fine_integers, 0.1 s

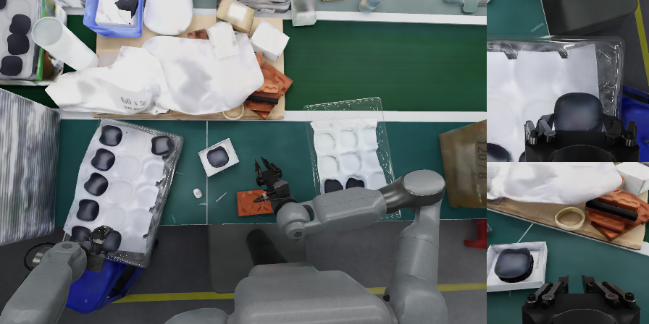R 404 38 107, 64 23 -73, 33 -94 0, 23. L 149 566 140, 0 0 -100, -97 26 0, 76. Camera 322 153 1128, 8 -6 -100, -5 -100 5
40444,3756,10698,-27755,-4783,-10898,2279,14948,56626,14003,-19070,24916,33,7569

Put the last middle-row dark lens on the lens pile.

40446,3753,10722,-27749,-4761,-10903,2306,17067,53618,13905,-18095,25631,36,6343
